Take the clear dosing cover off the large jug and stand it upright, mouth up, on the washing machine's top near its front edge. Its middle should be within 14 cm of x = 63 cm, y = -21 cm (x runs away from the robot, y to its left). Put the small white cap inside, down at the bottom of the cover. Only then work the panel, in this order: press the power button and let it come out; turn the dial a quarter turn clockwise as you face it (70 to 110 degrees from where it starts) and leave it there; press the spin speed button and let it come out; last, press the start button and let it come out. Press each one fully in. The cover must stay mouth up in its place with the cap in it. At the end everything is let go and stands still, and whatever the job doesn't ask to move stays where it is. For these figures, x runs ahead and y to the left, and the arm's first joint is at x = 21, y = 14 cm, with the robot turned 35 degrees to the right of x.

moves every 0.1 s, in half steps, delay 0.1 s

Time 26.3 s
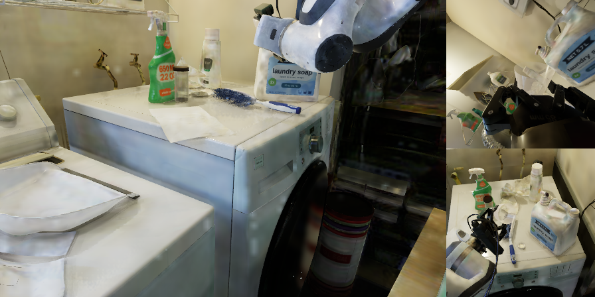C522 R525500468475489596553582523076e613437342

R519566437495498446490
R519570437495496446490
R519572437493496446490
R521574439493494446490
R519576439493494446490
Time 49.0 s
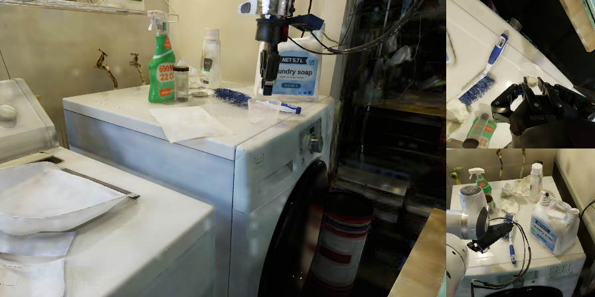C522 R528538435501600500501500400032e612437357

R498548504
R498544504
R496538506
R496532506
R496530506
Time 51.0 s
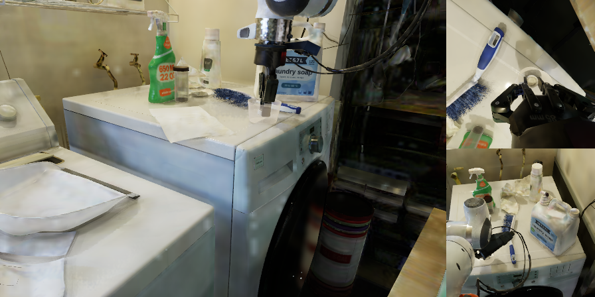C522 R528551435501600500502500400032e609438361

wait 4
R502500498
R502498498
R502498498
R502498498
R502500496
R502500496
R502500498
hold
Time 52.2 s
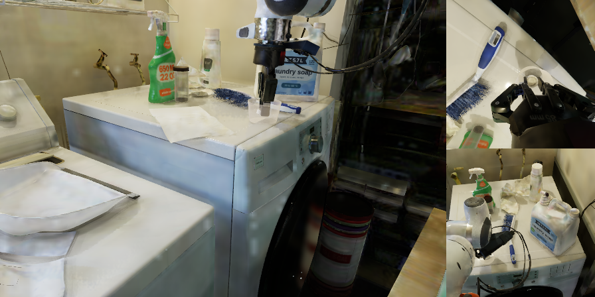C522 R527551436501600500502500400032e609438362

hold
R500498500500500500514
R500498500500500500509
R500498500500500500509
hold
hold
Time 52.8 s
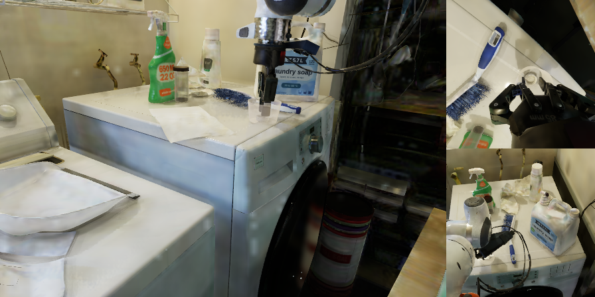C522 R527551436501600499502499400041e609438362

hold
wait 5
R502480500
R502460500
R504426498500502502500
R510398499500504504500
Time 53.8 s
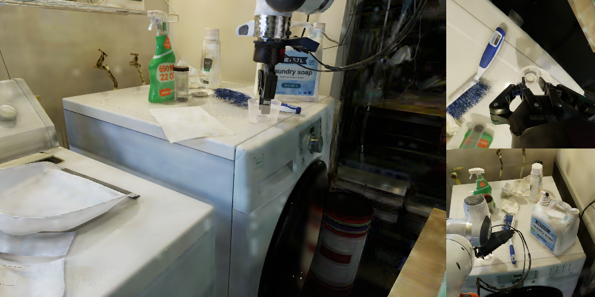C522 R527549436501600499502499400041e610438361

R538410492491514514500
R565434483483522525500
R561466485485518523500
R577492482483520525500
R583506474480522529500
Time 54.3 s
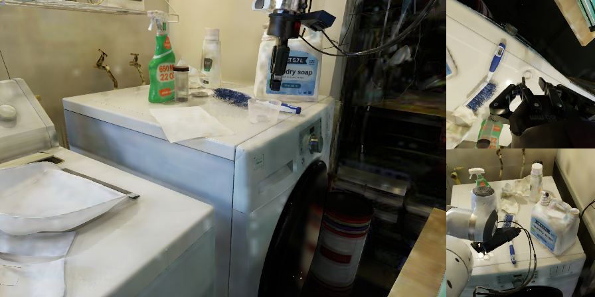C522 R534535436493600494492493401041e616436354

R565508473485516523500
R571512474487518527500
R574516472484522531500
R580530468482528537500
R588540469480530541500
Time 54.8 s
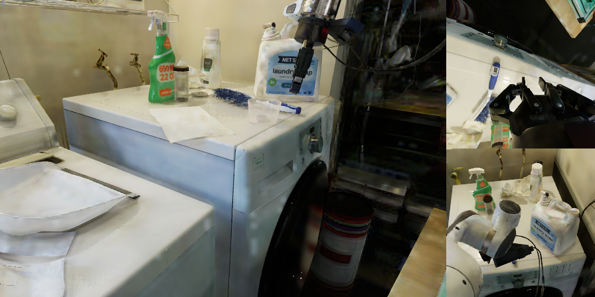C522 R546537433478596483479478405041e622435348

R582556470482530541500
R574566470486530539500
R551556477492522532500
R545562478494522530500
R541568480494524530500
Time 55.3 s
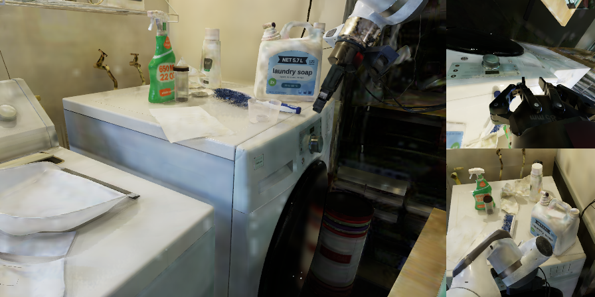C522 R559546428455586474470459414041e627435345

R537562486495522528500
R539572488495528528500
R536582492492534530500
R532590496492540532500
R530594498492542530500
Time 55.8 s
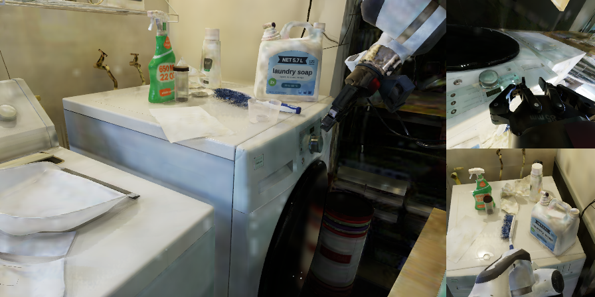C522 R564556424436573476466445423041e629435347

R524588503493546526500
R516582509493548522500
R509576511495550518500
R505574512495550514500
R510558507498536506500
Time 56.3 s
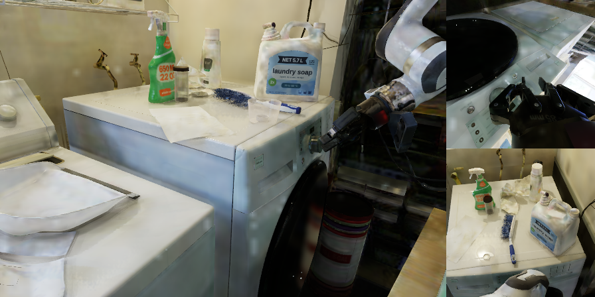C522 R564568424418557492458432440041e625436357

R512556505498534504500
R512550505500532504500
R512548505500532506500
R514542499500524502500
R514538497500520502500
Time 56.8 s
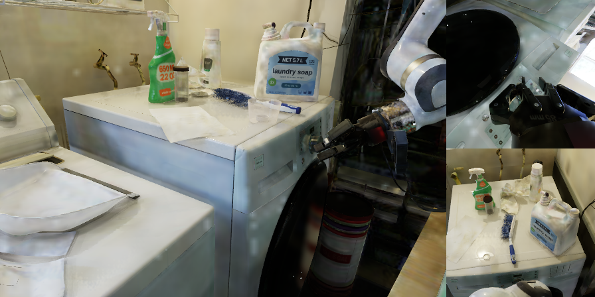C522 R563575426414551507452427451041e622437364

R512534497500520502500
R510534497500522504500
R510536495498522504500
R510540493498522504500
R514536493500516502500
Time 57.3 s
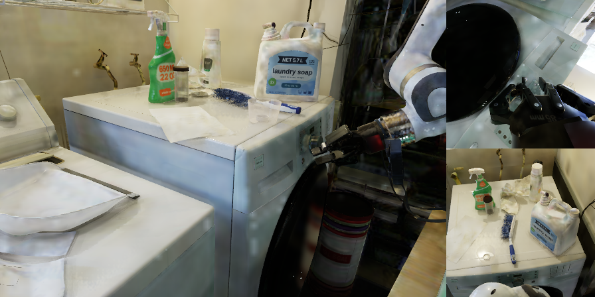C522 R562578427413547515451423459041e620438368

R515530491500512498500
R517524491502508496500
R516520493502506496500
R517516491502506496500
R517518491502504496500
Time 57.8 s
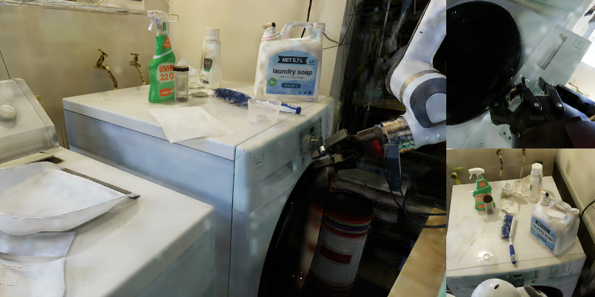C522 R561580427413546519451422462041e618439371

R515516491502504496500
R512512495
R508506498
R504502500
hold
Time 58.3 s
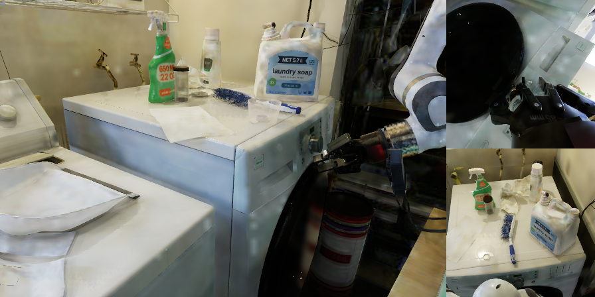C522 R563582426414547521449423462041e618439372

hold
hold
R492504506500500498460
R483508509500500498460
R483508509500500498462
R481510513500498498472
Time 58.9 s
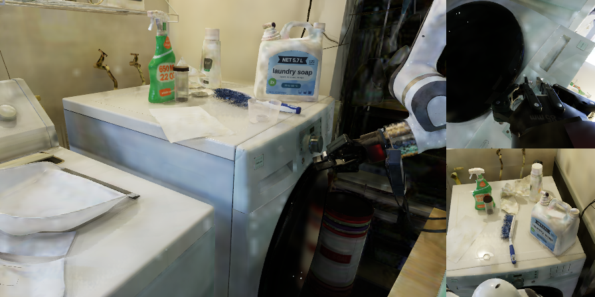C522 R563582426414547522449423462023e617440372

R481512515498498498481
R483512517498498498490
R481512517
R479512517
R479510515
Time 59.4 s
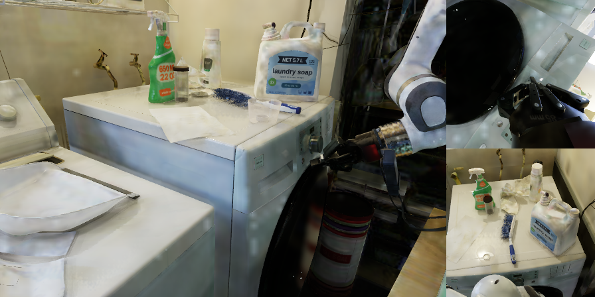C522 R560582428414546522449423461000e616440373

R481510513
R487510511
R491508510
R494508508
R494506506
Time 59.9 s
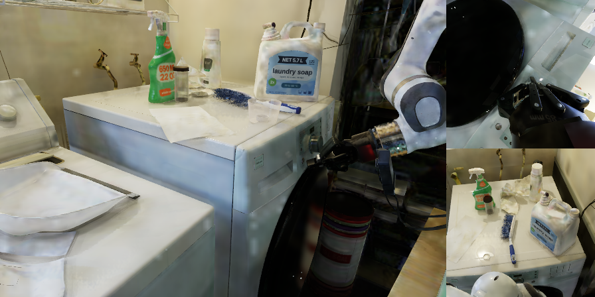C522 R559583429414547521449423461000e614441375

R494506506
R494504506
R496504506
R500502504
hold
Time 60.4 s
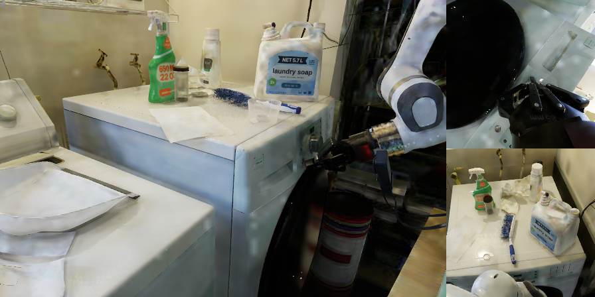C522 R558584429414547521449424461000e614441375

hold
hold
R498498502
R496500504
R494500506
R492502506
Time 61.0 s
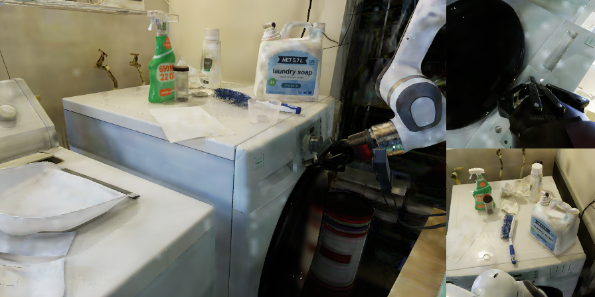C522 R557584430414547520448423462000e613441376

R492502506
R492502506
R492504508
R489502509
R487502509
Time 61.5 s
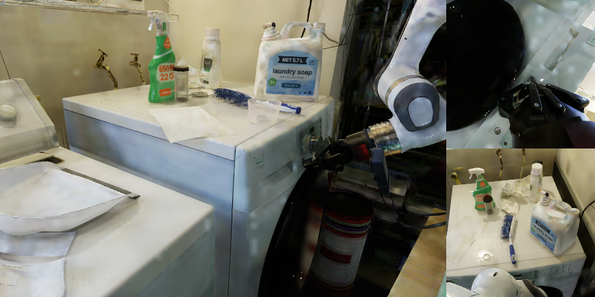C522 R556584430414547521448423462000e613442376

R485502511
R485502511
R485500511
R485500511
R485500511
R485500511
R485500511
R485500511
R485500511
R500496502502500500540
R512494493502500500540
R539486480504502502540
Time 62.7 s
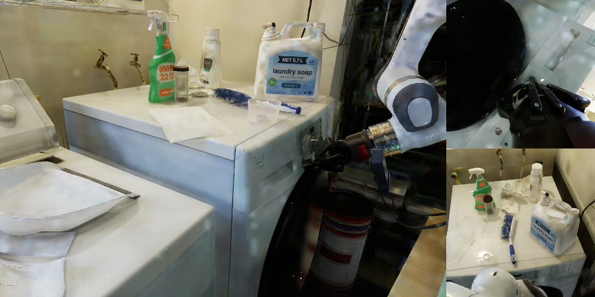C522 R557585431415548521448423463007e613442376

R562476465504502504540
R558474467506500504540
R557458487513510515540
R552446507521518523540
R551442527526526529535
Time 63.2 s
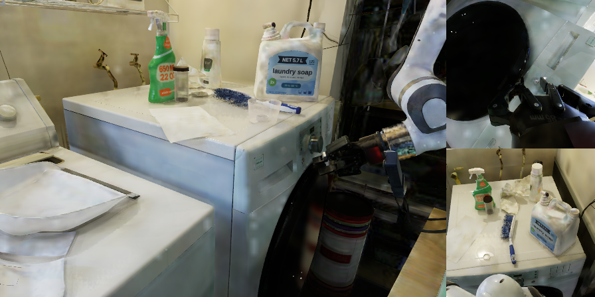C522 R566584430416548525446423465051e616441376

R550442543528532532526
R547446553530534532518
R543454554530534530509
R532470536523524521500
R512484533517518515500
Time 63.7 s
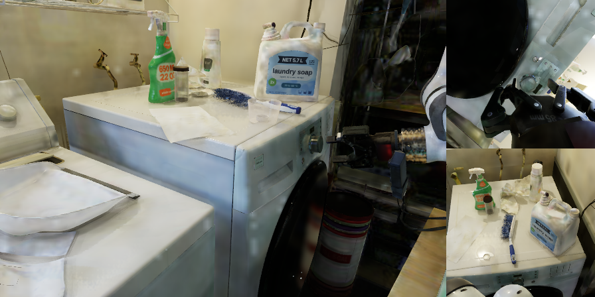C522 R574576439416528547453419464082e620442378

R494490530515512511500
R485490527514508509500
R477496523512504507500
R473498519508500502500
R473500515508498502500
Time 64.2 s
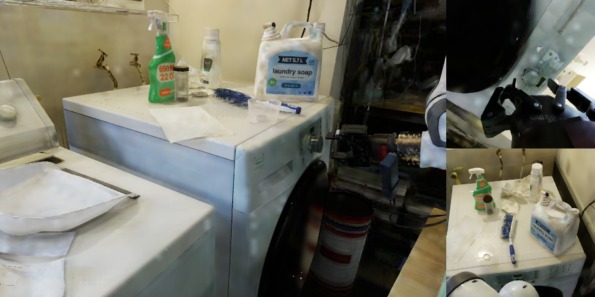C522 R574575445419521554455418464082e618444384

R475498513508498500500
R481496509508500500500
R482496507506500502500
R482498507506500500500
R480498507506498500500
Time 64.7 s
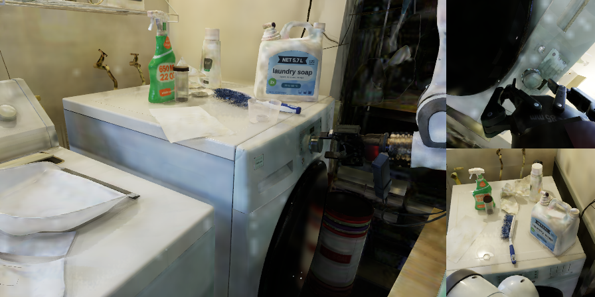C522 R571575447419520555455418463082e616445385

R484498505506498500500
R488498503
R494496502
R496496502
R496494500
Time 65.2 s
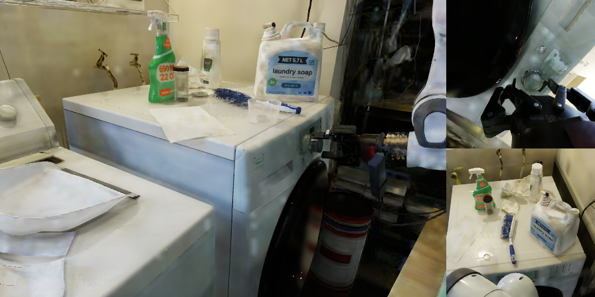C522 R569576448418520554456418463082e615446386

R496494500
R496494500
R498494500
hold
hold
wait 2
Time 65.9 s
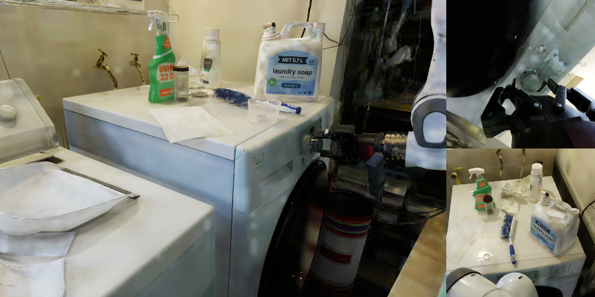C522 R568575448418518554456419461082e615446386

hold
hold
hold
hold
R500500498500500500460
R500500498500500500460
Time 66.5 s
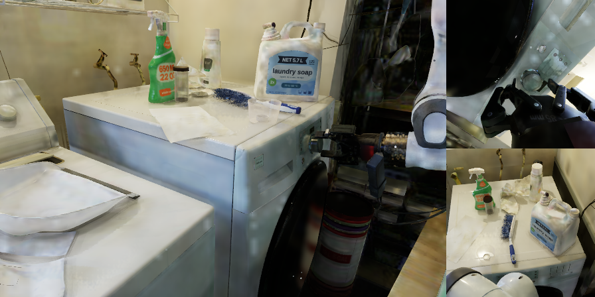C522 R568575448418518554456419461080e614446386

R500500498500500500460
R500500498500500500460
R500500498500500500460
R498500498500500502460
R498500498500500502460
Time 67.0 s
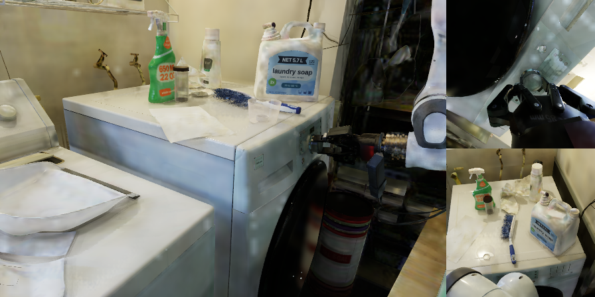C522 R568575448418518555456419461051e614446386

R498500498500500502460
R498500498
R498500498
R498500498
R498500498
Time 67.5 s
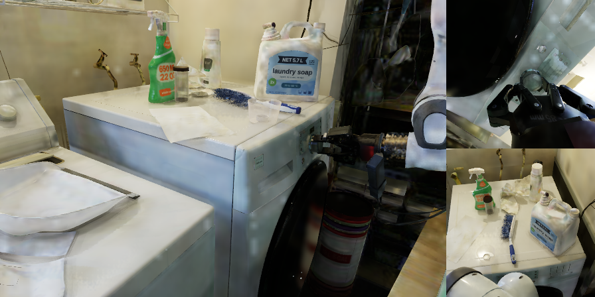C522 R568575448418518555456419461051e614446387

R500500500485502509490
R500502500471506518490
R500502500434514543490
R500502502403520563490
R500502502382526578490
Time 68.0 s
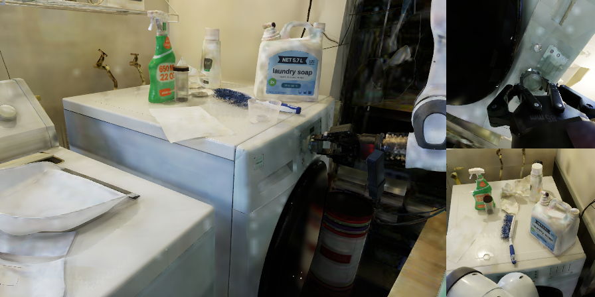C522 R568575448418518555466409478051e614446387

R500504502369528585490
R500504502363528589490
R500504502359528591490
R500506500382524576490
R498508500403518559490
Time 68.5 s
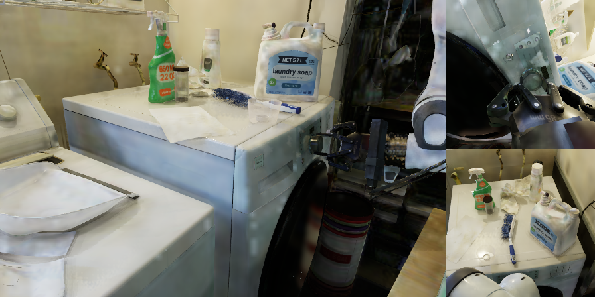C522 R568575448418516555517415550051e615447387

R498508500436510537490
R498508498463504518490
R498508498480500507490
R498508498486500503490
R498508498488498501490
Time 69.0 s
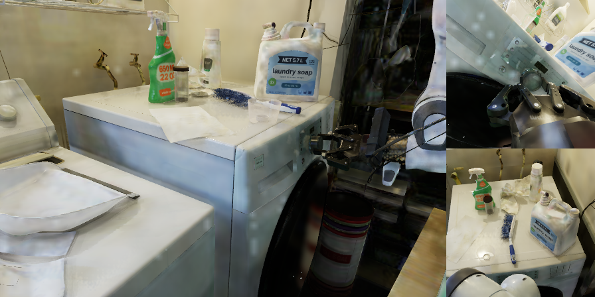C522 R568575448419515556537439570051e616447388

R498508498490498499490
R498508498492498498490
R498508498492498498490
R498508498494498498490
R498508498494498496490
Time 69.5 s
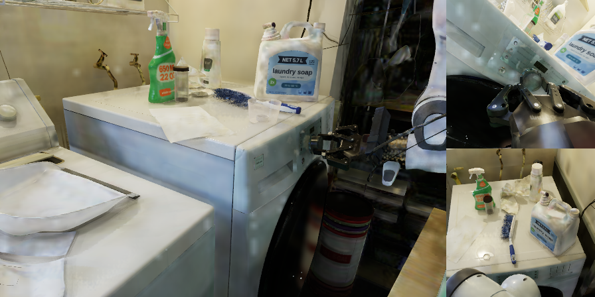C522 R568575448419515556538441572051e616447388

R498508498494498496490
R498508498496498496517
R498508498496496496517
R498508498496496496517
R500506502496498496510
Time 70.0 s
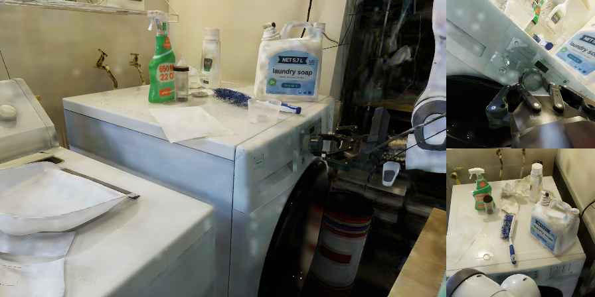C522 R568576448418517555537442572061e616447388

R504500506
R503496510
R504494508
R502492506
R502492502
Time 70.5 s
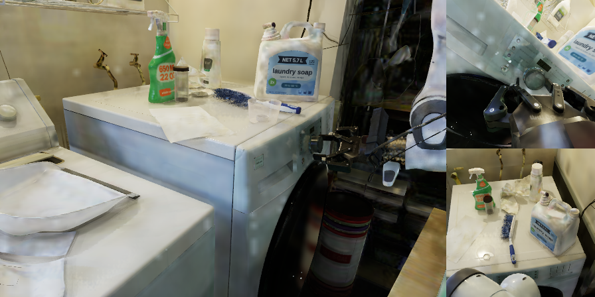C522 R568577448418519554536443574067e616447388

R502494500
R502496500
hold
R515496489
R527494479
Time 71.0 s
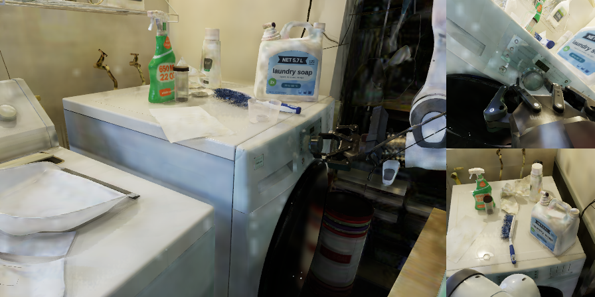C522 R568576448418518554536442573067e617446387

R555490477500496500500
R579486476502494500500
R567486486
R557488519502492502500
R540494544502484502500
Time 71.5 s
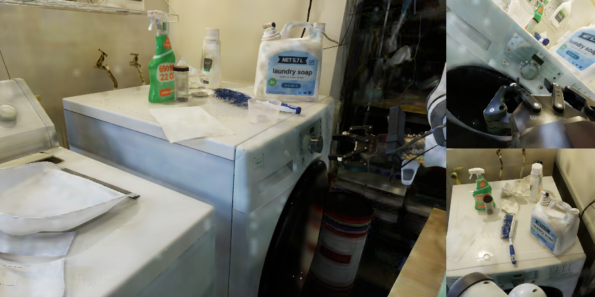C522 R579576446417521551532442575067e622445386

R534498568502476502500
R527506564502480502500
R528520570500478500500
R528530570498476500500
R534532578498472500500
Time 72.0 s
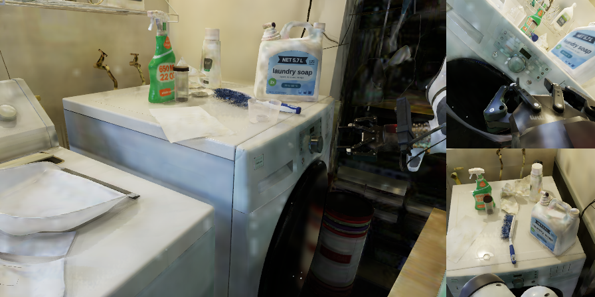C522 R586573456412521542522440577067e625447389

R525530565498478502500
R526530567498476504500
R526532567498472504500
R530530574500470504500
R525528563500476506500
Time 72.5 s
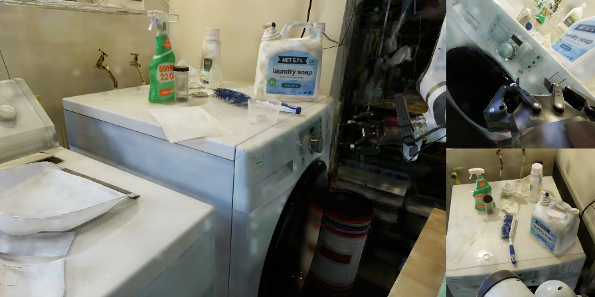C522 R593575469407524529509440580067e626453398

R521530555498478506500
R514530545498478506500
R510526539498478506500
R508522534498480506500
R505520528498484506500
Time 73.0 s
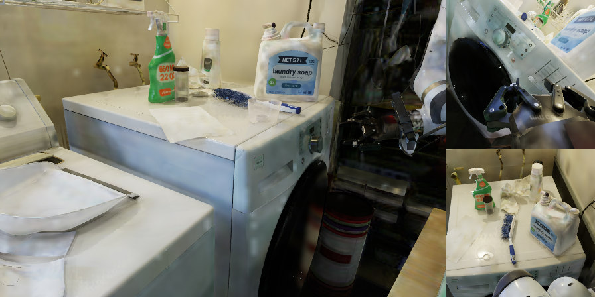C522 R598577479405526519500440580067e628460406

R503518522498486506500
R501518516498486508500
R499516512498488508500
R499516512498488508500
R497514512498488508500
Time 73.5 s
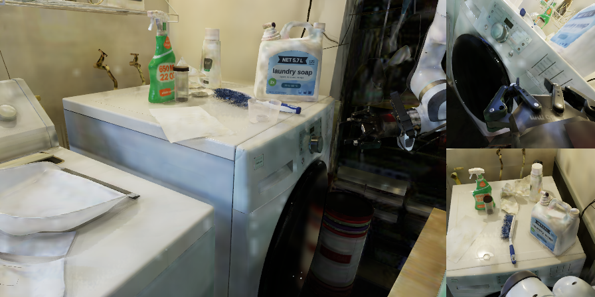C522 R601578484405527514495440580067e629465410

R496514508498488508500
R492512502498490508500
R490512497498492508500
R488512493498494508500
R486510491498494508500
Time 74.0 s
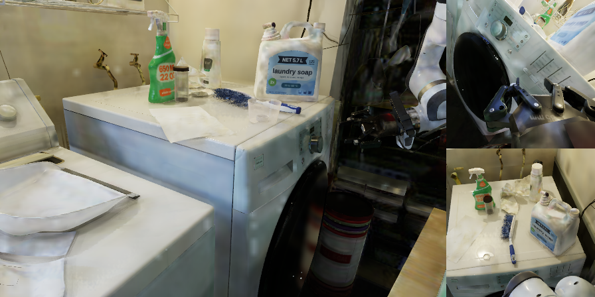C522 R602578486405527512493440580067e629467412

R486510491498494508500
R488510493498494508500
R492510498498496504500
R496506500
hold
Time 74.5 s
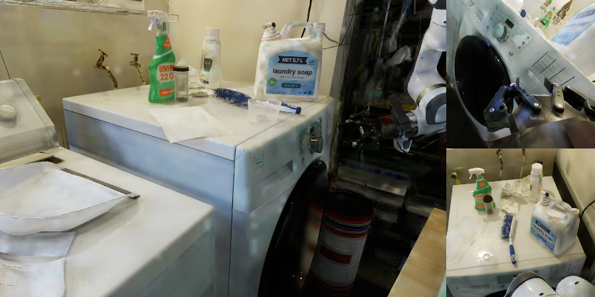C522 R601580485403524509493441580067e629469414

R498496502
R498494500
R498496500
hold
hold
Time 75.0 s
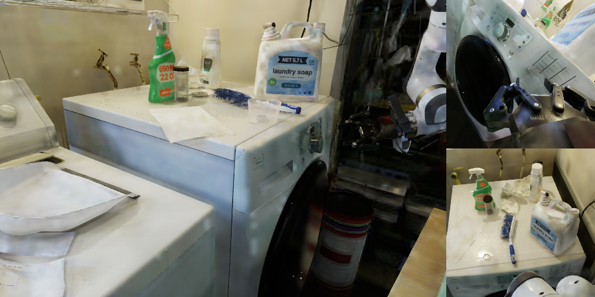C522 R600580485403524508492441580067e629470414

hold
hold
hold
hold
hold
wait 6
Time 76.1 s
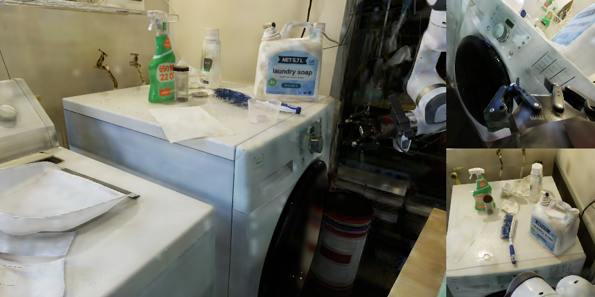C522 R600580485403524508492441580067e629470414

hold
hold
hold
hold
R492498504500500500460
R484494507502500500460
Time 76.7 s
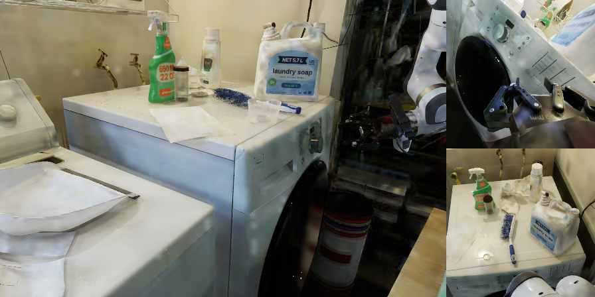C522 R600580485403524509493441580065e629469414

R477496511500500500460
R473500513500500500460
R477502511500500500460
R479504511500500500464
R481506511500500500473
